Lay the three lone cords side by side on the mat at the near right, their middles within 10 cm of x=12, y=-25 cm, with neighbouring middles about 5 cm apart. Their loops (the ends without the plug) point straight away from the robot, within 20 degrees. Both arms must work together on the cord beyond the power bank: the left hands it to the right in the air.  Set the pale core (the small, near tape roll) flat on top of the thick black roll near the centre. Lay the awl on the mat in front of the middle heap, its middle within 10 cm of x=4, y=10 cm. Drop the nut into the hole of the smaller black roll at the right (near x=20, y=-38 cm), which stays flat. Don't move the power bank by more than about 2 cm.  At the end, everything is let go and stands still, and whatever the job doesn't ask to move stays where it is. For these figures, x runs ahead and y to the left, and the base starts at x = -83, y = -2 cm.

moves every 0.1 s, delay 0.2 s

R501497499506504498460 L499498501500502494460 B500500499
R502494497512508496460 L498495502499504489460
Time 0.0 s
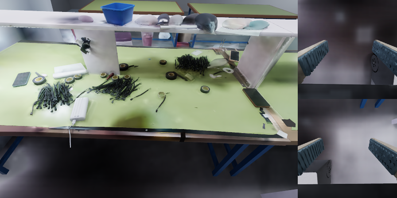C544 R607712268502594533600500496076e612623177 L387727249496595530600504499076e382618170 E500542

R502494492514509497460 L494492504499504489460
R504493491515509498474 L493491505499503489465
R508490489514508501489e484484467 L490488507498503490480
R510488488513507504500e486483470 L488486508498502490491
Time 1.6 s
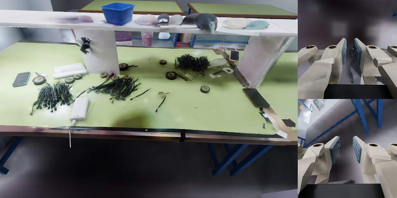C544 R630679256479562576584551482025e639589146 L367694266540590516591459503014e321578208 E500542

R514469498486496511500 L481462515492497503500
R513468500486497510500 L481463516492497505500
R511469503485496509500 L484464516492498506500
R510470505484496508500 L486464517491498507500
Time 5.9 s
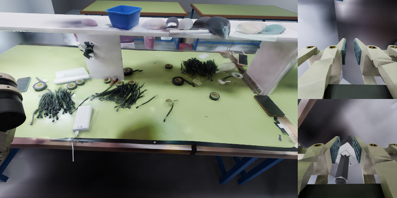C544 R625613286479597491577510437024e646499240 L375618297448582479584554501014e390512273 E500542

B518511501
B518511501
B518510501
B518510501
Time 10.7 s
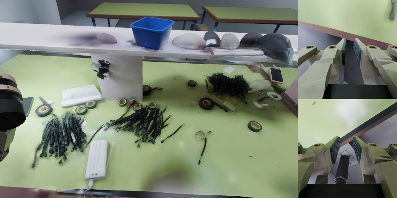C545 R624614282479597491576510436024e644500236 L374618294447582479584554500014e388513271 E500542

B517510501
B517510501
B517510502
B517510501
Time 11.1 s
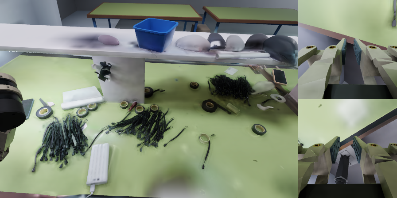C544 R624612283479597491576510436024e644498237 L374617297447582479584554500014e388511273 E500542

B518510501
B518510501
B518511501
B518511501
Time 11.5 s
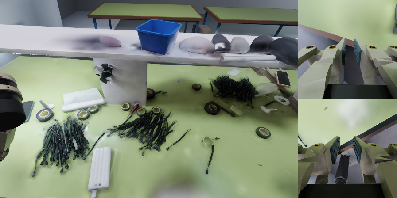C543 R626613284479597491576510436024e646499238 L376618298447582479584554500014e390512275 E500542

B517511501
B517510501
B517510501
B517510501
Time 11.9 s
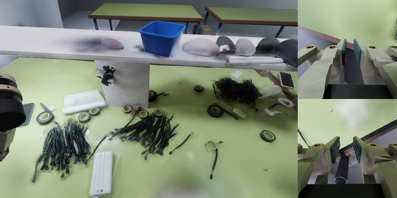C544 R626614283479597491577510437024e647500237 L376619293448582478584554501014e390513270 E500542

B517510501
B517511501
B518511502
B518511502
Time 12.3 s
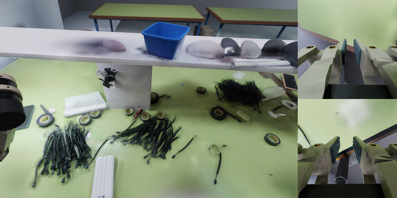C544 R624613284479597491577510437024e644499238 L374617295448582479584554501014e388512271 E500542

B518510501
B518510501
B517510501
B517510501
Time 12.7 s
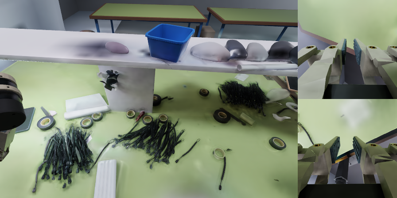C544 R625612285479597491576510436024e645498239 L375617297447582479584554500014e389511273 E500542

B517510501
B517510501
B517511501
B518511501
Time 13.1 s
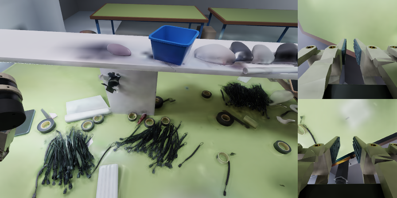C544 R624614284479597491577510437024e645500238 L374618294448582479584554501014e389513271 E500542

B518511501
B518510501
B518510501
B517510501
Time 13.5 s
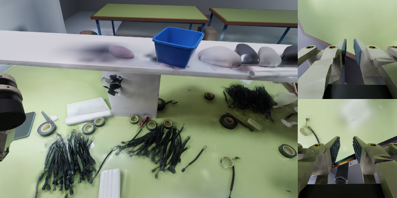C543 R623612288479597491576510436024e644498242 L373616302447582479584554500014e388511278 E500542

B517510501
B513508501
B509505501
B505503501
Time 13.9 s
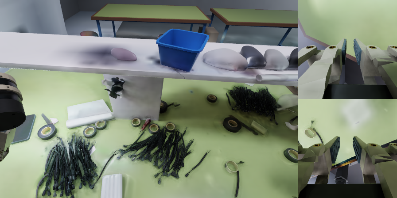C543 R626617288479597491576510436024e647503241 L376621300447582479584554500014e390516276 E500542

hold
hold
E460613
E460613
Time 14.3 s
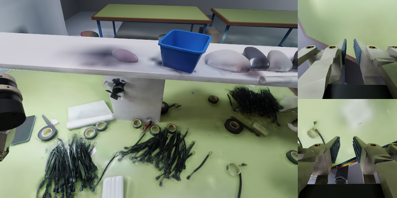C544 R624612283479597491576510436024e645499237 L374617295447582479584554500014e389511272 E499545

E484571
E499519
hold
hold
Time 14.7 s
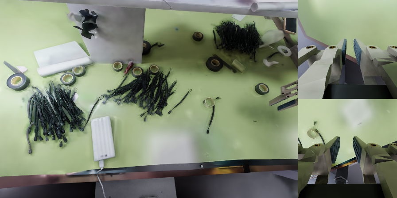C565 R621605297481597489583510445024e646491253 L371610281450582473584554510014e388504259 E492565

R495505502500500498500e493500505
R481516508502498492500e475499518
R460530512505494487500e453500530
R440539509507490487500e438505536
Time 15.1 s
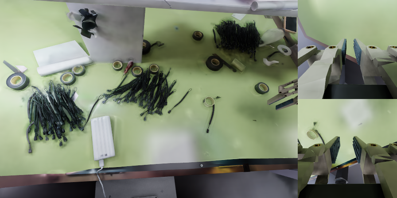C565 R619607298484598490583508445024e643492256 L371610281450582473584554509014e388504259 E492565

R427542498507488492500e434511533
R429538487505489497500e443513524
R452525486502493499500e463511514
R481509493e486504505
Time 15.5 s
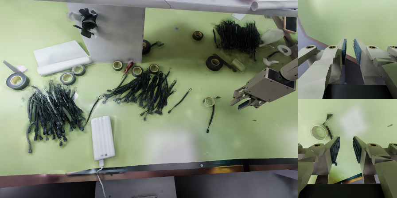C565 R593623301500600499590500457024e621494269 L371610281450582473584554510014e388504259 E492565

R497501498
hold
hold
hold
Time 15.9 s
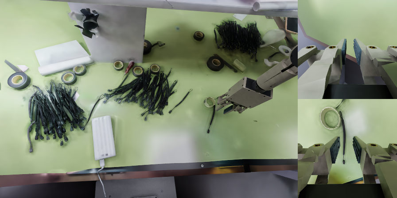C565 R585627299500600500592499461024e613497273 L371610281450582473584554510014e388504259 E492565

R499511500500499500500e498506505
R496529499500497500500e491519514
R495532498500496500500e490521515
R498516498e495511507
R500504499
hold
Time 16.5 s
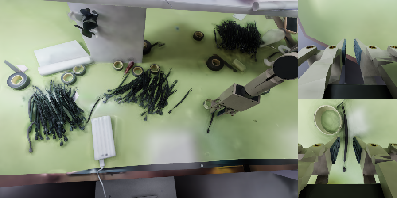C565 R583637299500600500594500465024e610502277 L371610281450582473584554510014e388504259 E492565

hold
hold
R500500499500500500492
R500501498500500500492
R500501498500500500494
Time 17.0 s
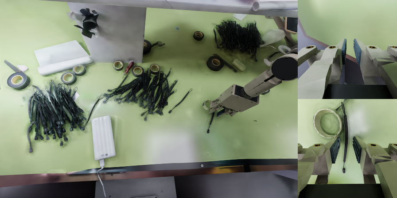C565 R583637299500600500594500465023e610503277 L371610281450582473584554510014e388504259 E492565

R500501498
R499501498
R499501498
R500501498
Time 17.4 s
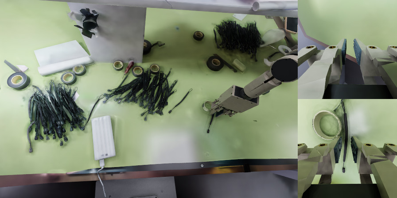C565 R583638298500600500594500465017e610503277 L371610281450582473584554510014e388504259 E492565

R500501498
R500501497
R499501497
R499501498
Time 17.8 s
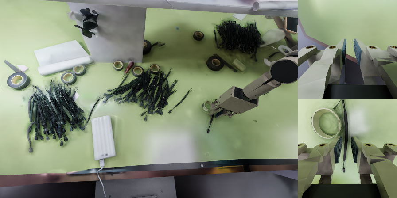C565 R583638297500600500594500465017e609503277 L371610281450582473584554510014e388504259 E492565

hold
hold
R500502499
hold
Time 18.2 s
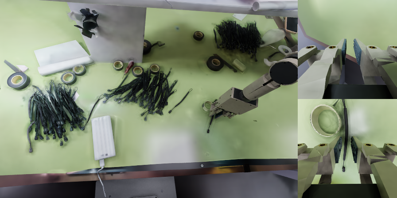C565 R582638297500600500594500465017e609503277 L371610281450582473584554510014e388504259 E492565

R500501500
R500502500
R500503500
R501502500
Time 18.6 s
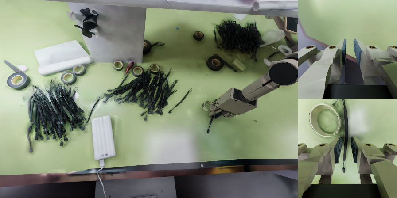C565 R582639296500600500594500465017e609503278 L371610281450582473584554510014e388504259 E492565

R501502500
R500500500
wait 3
R500500500500500500488
R500500500500500500488
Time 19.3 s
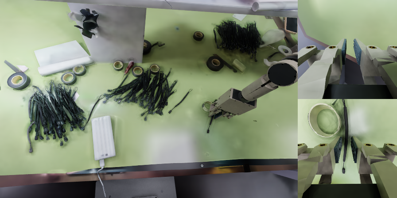C565 R582640297500600500594500465017e608504278 L371610281450582473584554510014e388504259 E492565

R500500499500500500494
hold
hold
hold
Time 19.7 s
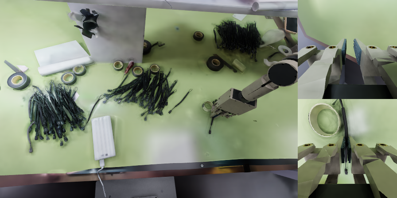C565 R582639297500600500594500465004e608503278 L371610281450582473584554510014e388504259 E492565

R499500494
R499499488
R499499489
R499488495
R500476499
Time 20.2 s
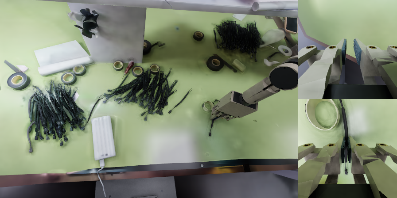C565 R582639293500600500594500465004e609501276 L371610281450582473584554510014e388504259 E492565

R513467505500492500500
R527462509500483500500
R517478507500490501500
R503495503
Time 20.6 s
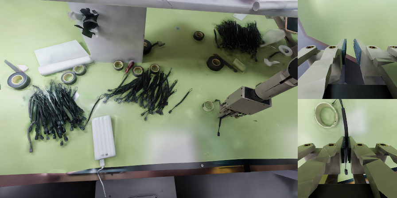C565 R586628294501600499597499474004e613496272 L371610281450582473584554510014e388504259 E492565

hold
hold
hold
R505501504500498501500e507503501
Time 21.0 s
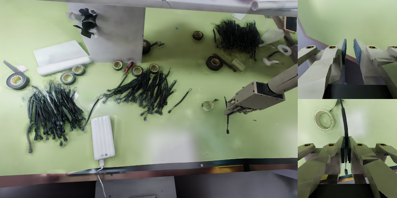C565 R589624295500600500598500479004e621494270 L371610281450582473584554510014e388504259 E492565

R520504516500493502500e528511505
R542509528501490503500e551522506
R565514531501489502500e565529501
R582518524500491499500e565531494
R580518513500494498500e554527489
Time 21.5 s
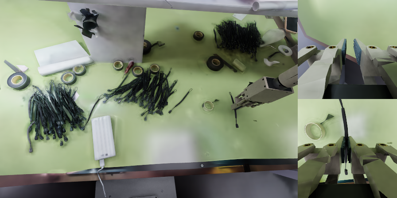C565 R607628305497600501600503494004e636501269 L371610281450582473584554510014e388504259 E492565

R556513504499497498500e534517489
R522505500e513507496
R503501500
hold
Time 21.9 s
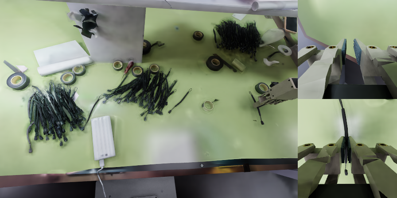C565 R630633307500600500600500500004e652509266 L371610281450582473584554509014e388504259 E492565

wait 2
R500506500e500503502
R500518500e498509507
R500520499e498511508
R500510499e499505504
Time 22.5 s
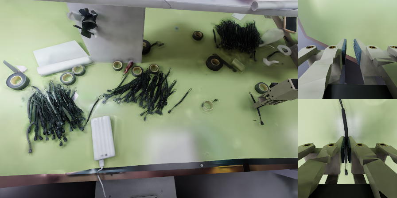C565 R630635307500600500600500500004e653510267 L371610281450582473584554510014e388504259 E492565

R500502500
hold
hold
hold
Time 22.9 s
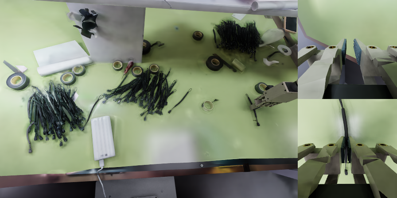C565 R630639307500600500600500499004e652512269 L371610281450582473584554510014e388504259 E492565

R500500500500500500520
R500500500500500500520
R500500500500500500515
hold
hold
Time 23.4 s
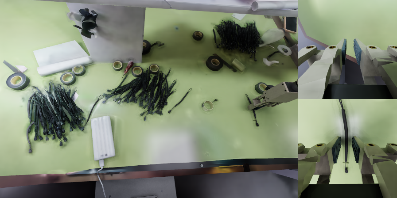C565 R630639307500600500600500500022e652512268 L371610281450582473584554510014e388504259 E492565

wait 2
R499488500
R499477500
R500470501
R500466501
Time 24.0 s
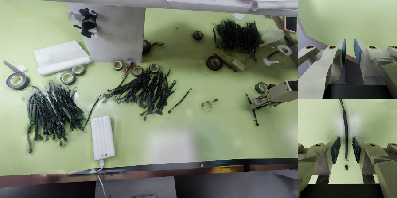C565 R630635307500600499600500500023e652510267 L371610281450582473584554510014e388504259 E492565

R499480502
R499495502
hold
hold
